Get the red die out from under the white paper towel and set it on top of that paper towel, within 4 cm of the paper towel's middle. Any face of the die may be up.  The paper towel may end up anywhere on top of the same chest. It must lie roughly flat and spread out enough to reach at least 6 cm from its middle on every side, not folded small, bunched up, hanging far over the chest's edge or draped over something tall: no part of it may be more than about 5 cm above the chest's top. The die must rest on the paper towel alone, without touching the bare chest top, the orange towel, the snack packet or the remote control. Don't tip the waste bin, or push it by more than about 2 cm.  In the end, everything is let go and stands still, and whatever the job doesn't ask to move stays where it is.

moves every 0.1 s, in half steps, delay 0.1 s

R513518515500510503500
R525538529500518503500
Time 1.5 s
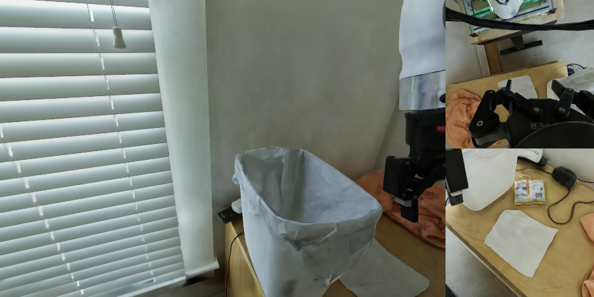C523 R585556308515596476401514494088e619457217

R540558545500528506488
R546570554500534506488
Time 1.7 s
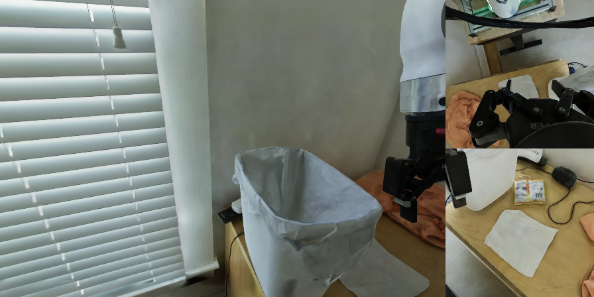C523 R588560311512596476401513501082e618457220

R547574558499536507490
R531554543500528506500
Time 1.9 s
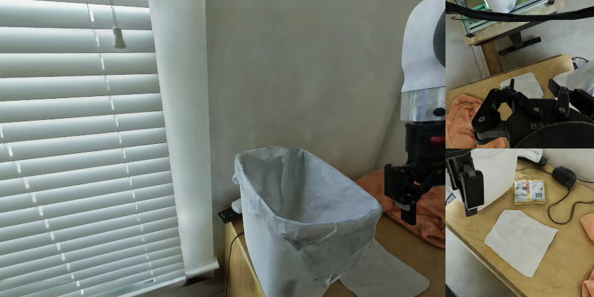C523 R591564314510596475401512507076e618457223

R528552543500528506493
R527552547500532506493
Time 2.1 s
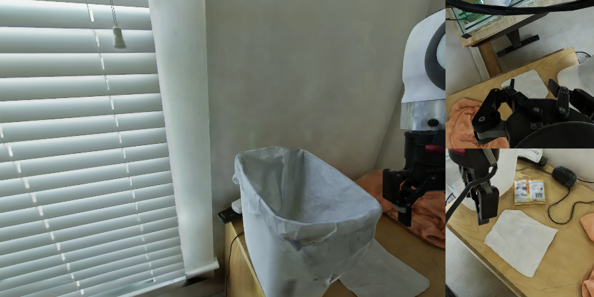C523 R595569317506596474402511515073e618457228

R533560553502536507493
R527546544500528506500
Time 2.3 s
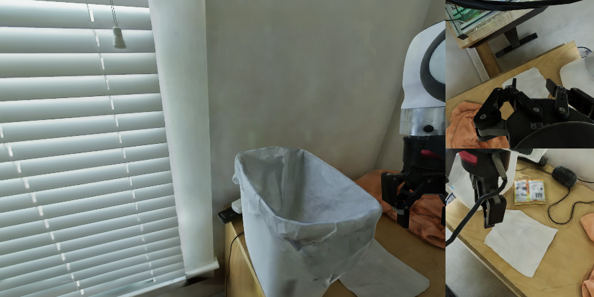C523 R597572320504596474403510521069e618457230

R530550547500528506492
R531552551500530506492
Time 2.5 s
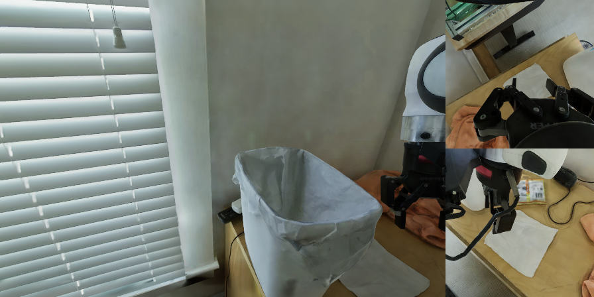C523 R599577322501596474404509527068e618458234

R536558561500534506494
R529544551500528506500
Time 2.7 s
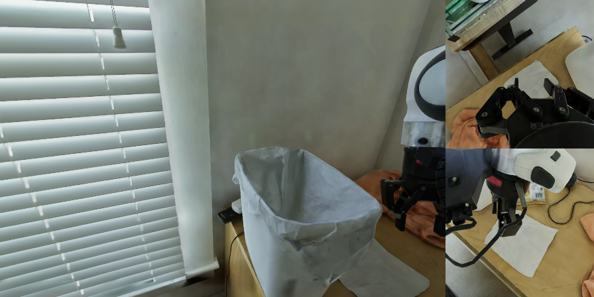C523 R602580325498597474406507533061e618459237

R529550554500528506493
R529554557500530506493
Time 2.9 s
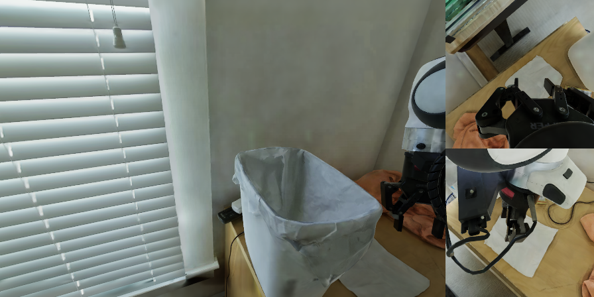C523 R605584328495596474408506539061e618460241

R535562562500534506493
R529548551500528503500
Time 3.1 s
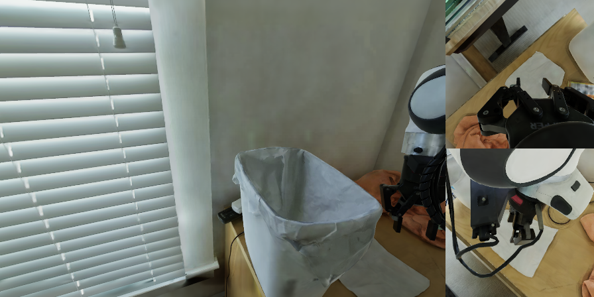C523 R608589331492596475412505547054e619461247

R529556551500528503492
R526562551500532506492
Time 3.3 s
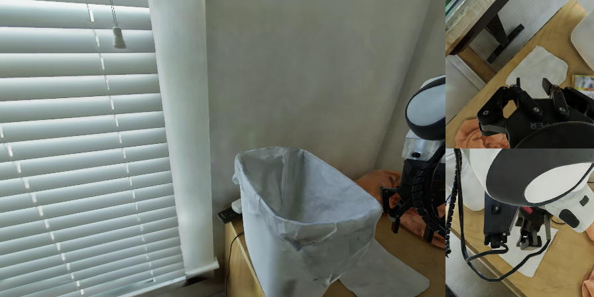C523 R610592333490596475414505551053e619462250

R529572554500536506493
R524556544500528506500
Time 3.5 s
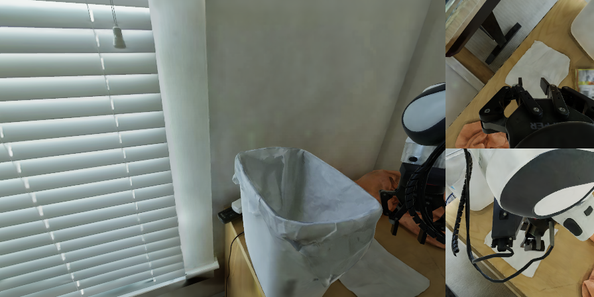C523 R612598336486596476419503559046e619465255

R523562540500526503500
R515562536500526503500
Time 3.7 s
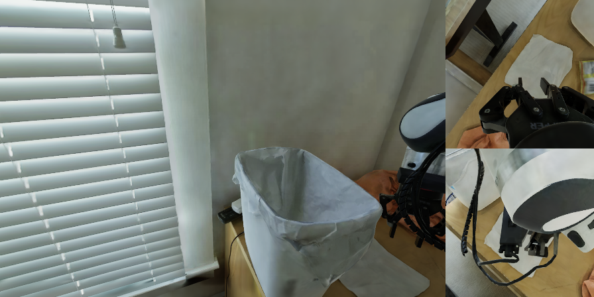C523 R614602338485596477422503562046e620466258

R511560532502526504500
R511556529502524504500
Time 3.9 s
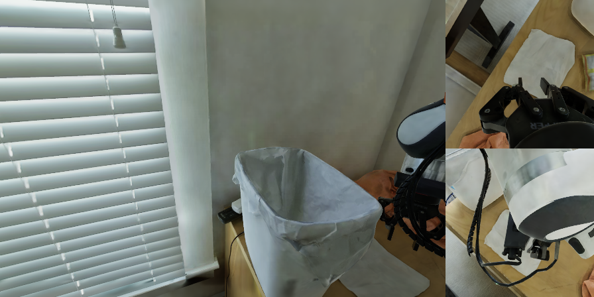C523 R614606339483596478425502567046e620468261

R511548527500522503500
R508538524500520503500
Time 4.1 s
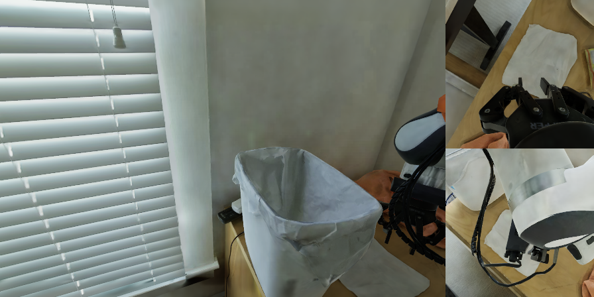C523 R615611340481596478429501570046e620469264

R505530521501516501500
R502526518501514501500
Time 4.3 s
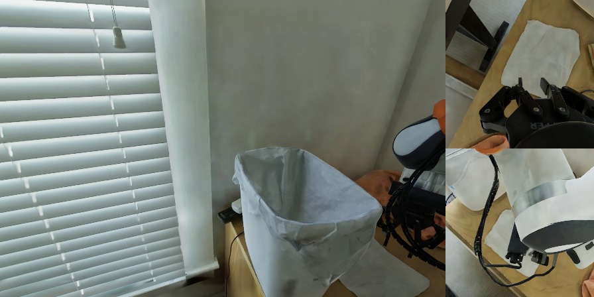C523 R615613340480596479431501572046e621471266

R501522517501512501500
R502520515501512501500
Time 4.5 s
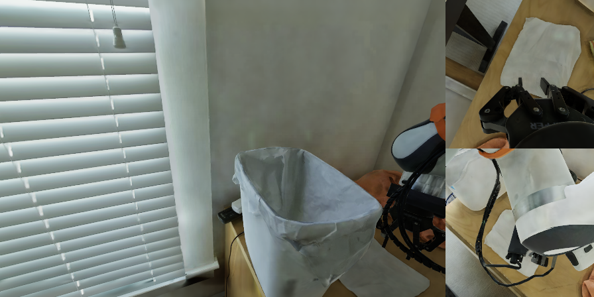C523 R615615341479596480433501574046e621472267

R502520515501512501500
R502518515501512501500
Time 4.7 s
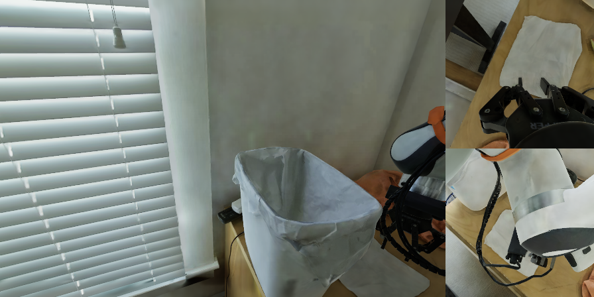C523 R615617341478596480434501575046e621472268

R503514514501510501500
R502508513501508501500
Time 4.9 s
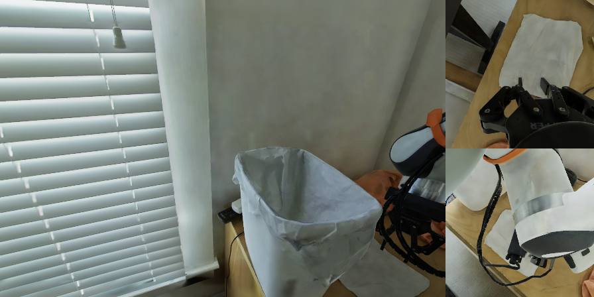C523 R615618341478596480435501576046e621473268

R502502513
R500500514
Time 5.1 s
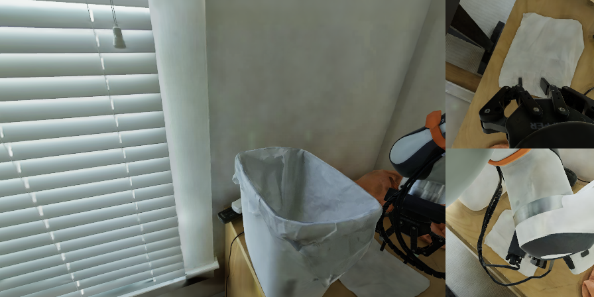C523 R615618341478595480436501577046e621473269

R500498514
R500498514
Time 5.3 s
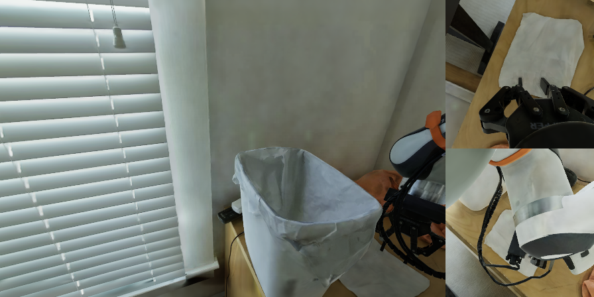C523 R615618341478596481436501577046e621473269

R500500511
R500502508
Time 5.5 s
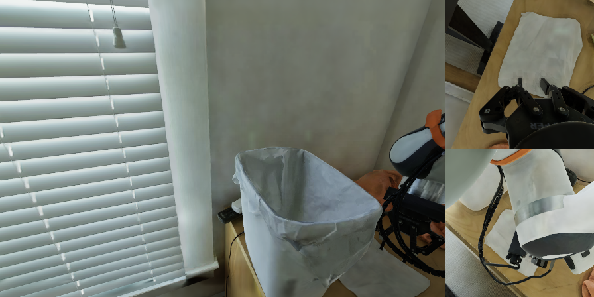C523 R616618342477596481437500578046e621473269

R499502504
hold
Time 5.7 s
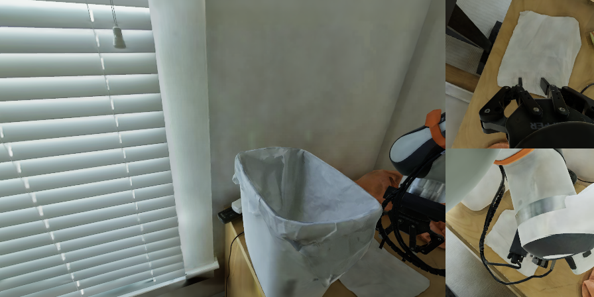C523 R616618343477596482437500578046e621473269

hold
hold
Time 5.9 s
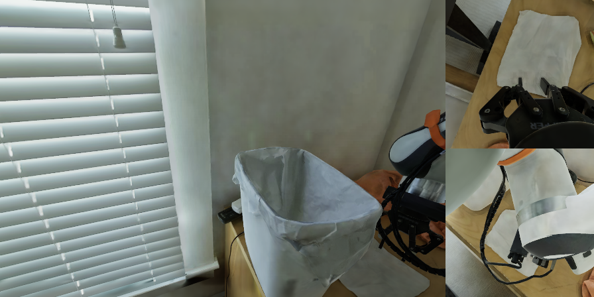C523 R616618343477596481437500578046e621473269

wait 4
R499504499
R496510499
R493514499
R493518499
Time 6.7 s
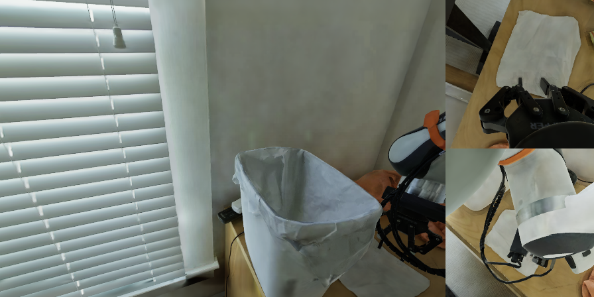C523 R615619343477596482437500578046e621474270

R491520497
R493518499
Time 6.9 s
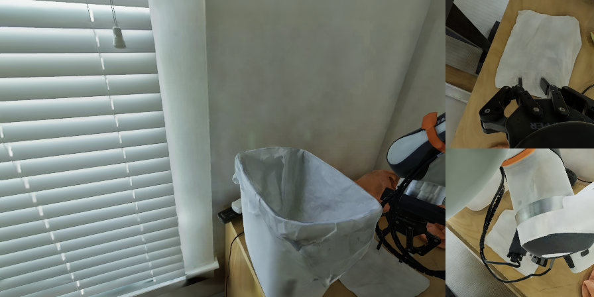C523 R614620343477596482437500578046e621474270

R494518500
R497520500
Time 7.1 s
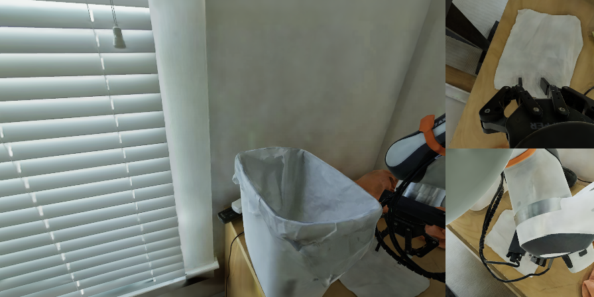C523 R614621343477596482438500578046e621475271

R499518501
R499520501
